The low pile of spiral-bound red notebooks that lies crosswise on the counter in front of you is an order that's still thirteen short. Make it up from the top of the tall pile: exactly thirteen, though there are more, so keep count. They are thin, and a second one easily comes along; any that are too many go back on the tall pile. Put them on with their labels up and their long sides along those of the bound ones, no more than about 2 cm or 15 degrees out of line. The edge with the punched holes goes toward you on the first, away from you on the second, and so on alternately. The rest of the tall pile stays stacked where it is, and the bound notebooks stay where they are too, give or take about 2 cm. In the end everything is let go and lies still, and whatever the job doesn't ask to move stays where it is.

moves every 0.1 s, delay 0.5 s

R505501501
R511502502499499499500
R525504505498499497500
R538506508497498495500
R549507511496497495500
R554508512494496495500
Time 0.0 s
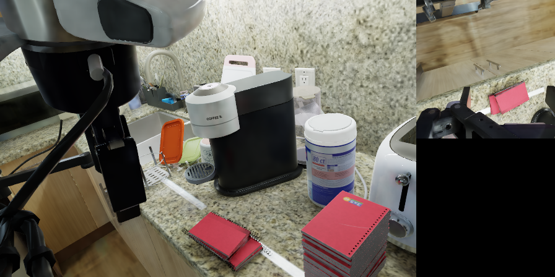C525 R470540310477595520460472587088e380441252

R554508512494496495500
R555508512494496495500
R556508512494495495500
R557508512494495494500
R546506509495496495500
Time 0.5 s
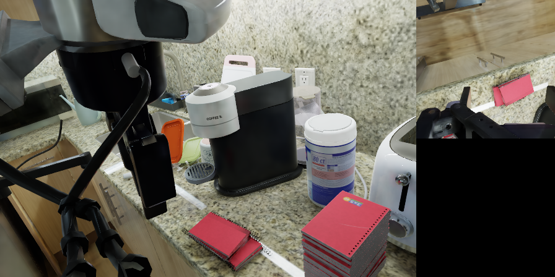C525 R478542312481596519459475588088e385440255

R546506510495496495500
R548505510495496495500
R553505511495496494500
R544504509496496496500
R546506510495496496500
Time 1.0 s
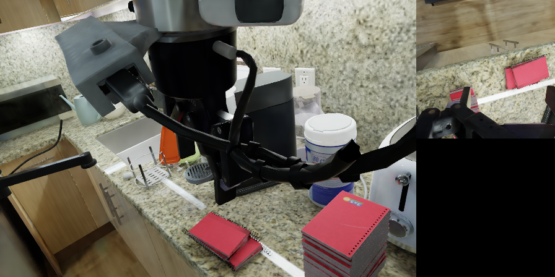C525 R495545315487598513455482587088e399439265

R547506510495496495500
R548505510495496494500
R539504509496497496500
R535503508496497496500
R532502507497497496500
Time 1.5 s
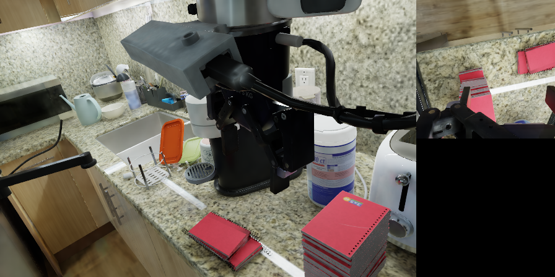C525 R509548318491599508452488587088e409440272

R530501506497497496500
R527500505497497497500
R524500504497497497500
R521499504498497497500
R519499503498498498500
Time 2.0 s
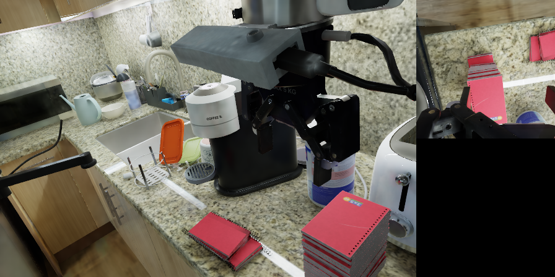C525 R521550321495600504450494586088e418443279

R519499503498498498500
R519499503498498498500
R518499502498498498500
R515499501498498498500
R512498500498498498500
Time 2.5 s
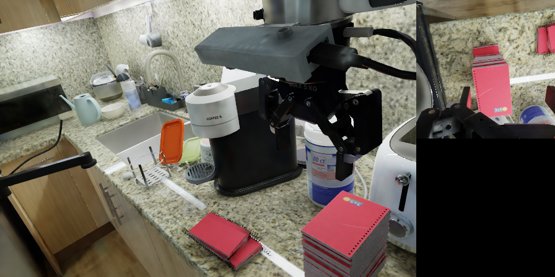C525 R527551322497600502449497586088e422445282

R510497499
R509497499
R509497500
R509497500
R507498500
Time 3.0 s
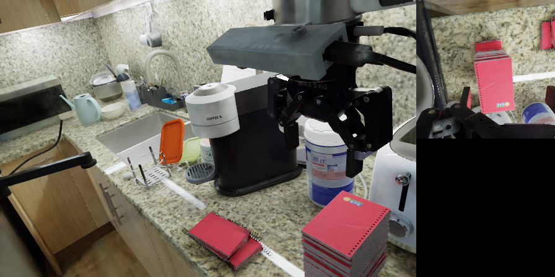C525 R530552323498600501448498586088e424447283

R505499500
R503500499
hold
hold
hold
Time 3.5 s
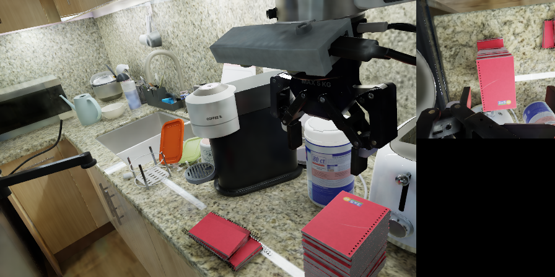C525 R531552323499600500448499585088e424447284

hold
hold
hold
hold
hold
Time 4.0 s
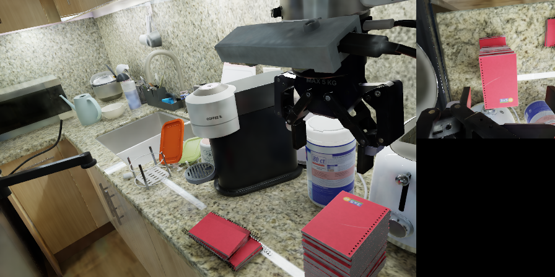C525 R533552323500600500447500585088e426447284

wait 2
R501505502
R503511504500499500500
R507525508500497500500
R512537511501496500500
R511533511501497500500
R513538513501497501500
R515537516502497501500
R515535517503497500500
R515533516503497500500
R513530514503498500500
R512525512503498500500
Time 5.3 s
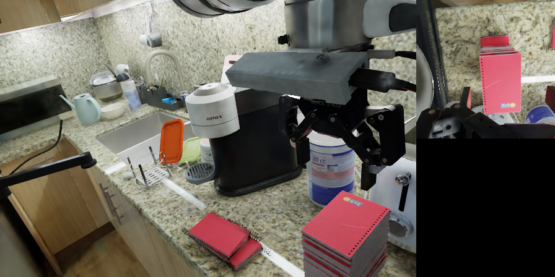C525 R534559324500600498444501583088e429449287

R510520511503499501500
R509516510503499501500
R508512509503500501500
R507510508503500500500
R507510507504500500500
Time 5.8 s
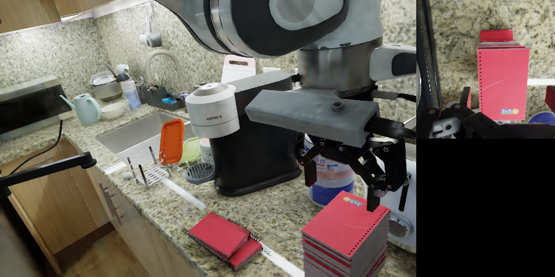C525 R538571327500600498440502580088e435455292

R506511507504500500500
R506512507504500501500
R506510507504501501500
R505508506504501501500
R504505506503501500500
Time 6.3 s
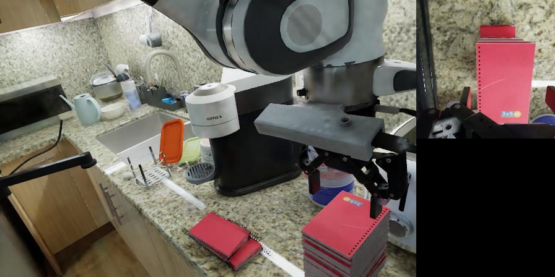C525 R540577329500600497438503579088e439458295

R504503505503501500500
R503502505503501500500
R503502504503501500500
R502503503503501501500
R502503502
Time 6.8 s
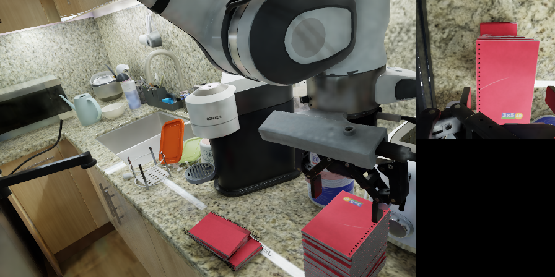C525 R541579330500600497438502578088e440460296

R501502501
hold
hold
hold
hold
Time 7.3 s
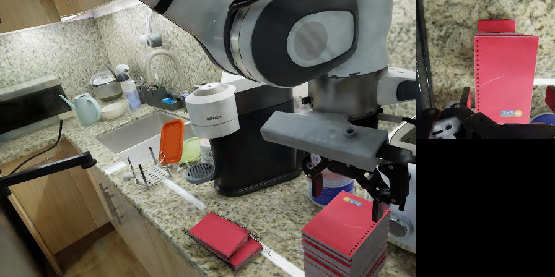C525 R542580331500600499438501579088e441460295

hold
hold
R499504499
R499508499
R499509499
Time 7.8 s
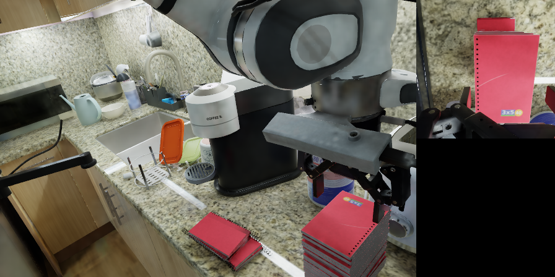C525 R542580331500600500438500579088e442461295

R500511499
R500511499
R500511499
R500509499
R500508500
R500506500
R500505500
R500504500
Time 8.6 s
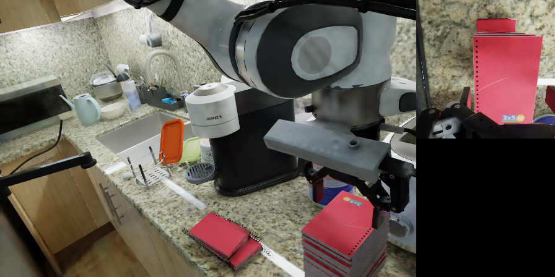C525 R542583331499600500438499579088e443462296

R500503500
R500502500
hold
hold
hold
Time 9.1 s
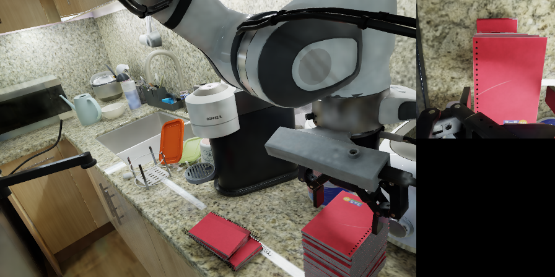C525 R542586331499600500438500579088e443463296

hold
hold
hold
R499500499500500500478
R499500499500500500478
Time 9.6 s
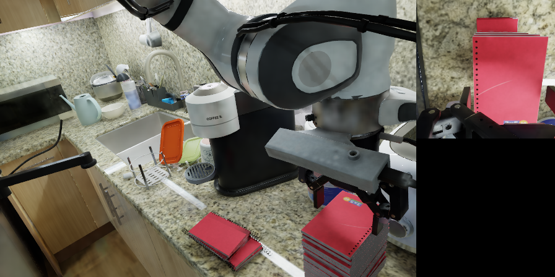C525 R542586331499600500438500579088e444463296

R499500499500500500480
R498500499500500500490
R498500499500500500490
R498500499500500500490
hold
hold
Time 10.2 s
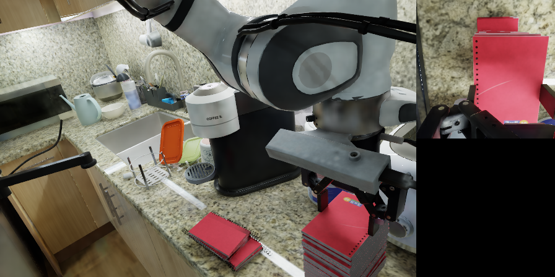C525 R542586331500600500438500579076e444463296

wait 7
R499497500
R499496500
R498492502500505500490
R496488503500510500490
R488484508500519500490
R481481513499525500490
R470482519499528500490
R461484523499530500490
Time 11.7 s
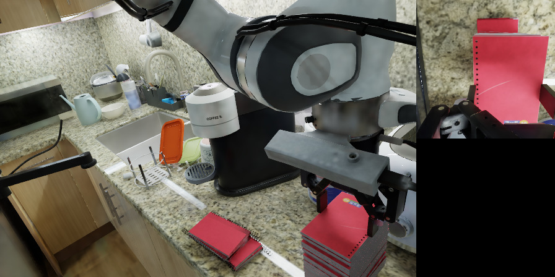C525 R542586331500600500438500579076e443463296

R469488517499522500490
R468492516499521500490
R468494516499522499490
R471495515499521499490
R467495519499521499490
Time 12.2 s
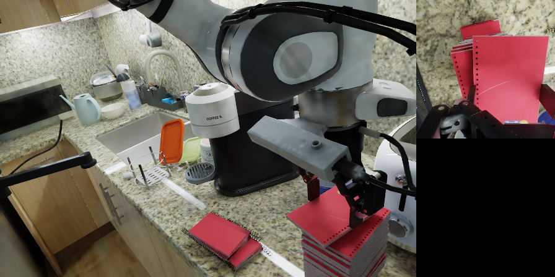C525 R537583335500600501458499591076e440460296

R465494521499522499490
R466494520499521498490
R464496521499521498490
R463499521499522498490
R465500519499521498490
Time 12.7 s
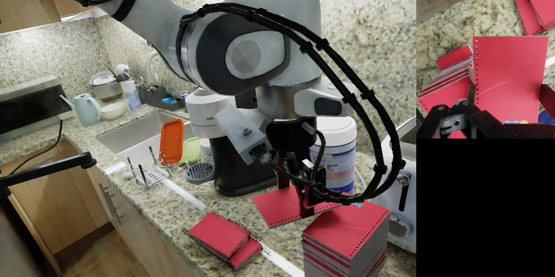C525 R525582342499600501479499598076e433456298

R466506519498522498490
R468511519498522498490
R471513517498521498490
R473519517499522498490
R475523517499523499490
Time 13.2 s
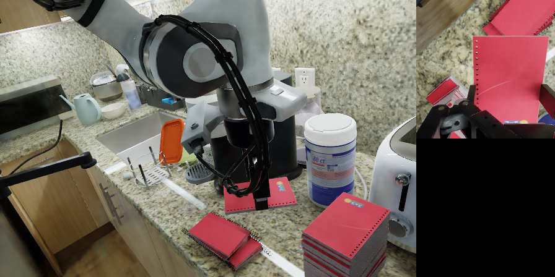C525 R511582351498600501503499600076e426453299

R479524516499521499490
R483531516499523499490
R486537516499524498490
R491533514498521498490
R496534511498521499490
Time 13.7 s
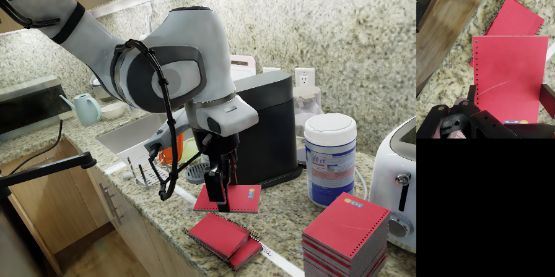C525 R497587358499600501527499596076e422452301

R501531510499521499490
R505529508499520499490
R507521508499515498490
R508518509499512498490
R508516511499510498490
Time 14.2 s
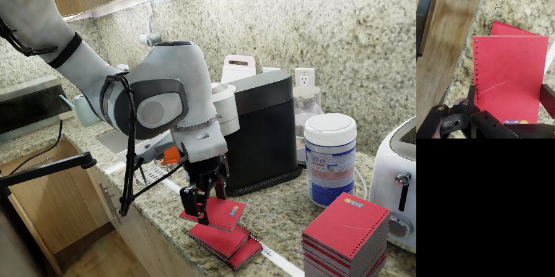C525 R487599363499600501552500585076e421455307

R508515511499509499490
R508514512499508499490
R509514512499507499490
R509511513500506498490
R508511513500504498490
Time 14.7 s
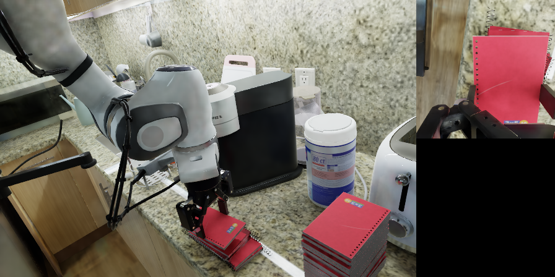C525 R486607362499600501566500575076e422459312

R508512513500503499490
R508511512499503499490
R508509512
R509507512
R509505513
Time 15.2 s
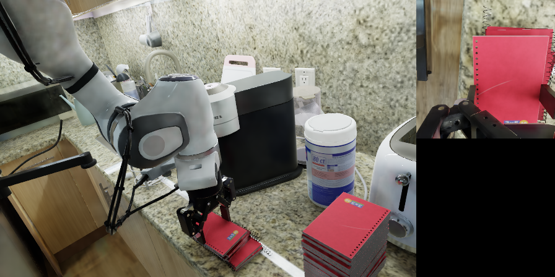C525 R486611362499600500571501570076e423461315

R508504513
R507504511
R504503507
R502502503
hold
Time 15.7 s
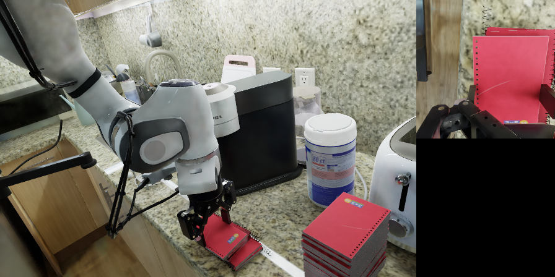C525 R486613362499600500572501569076e424462316

R500499497
R500498496
R499498497
R498498497
R498498499
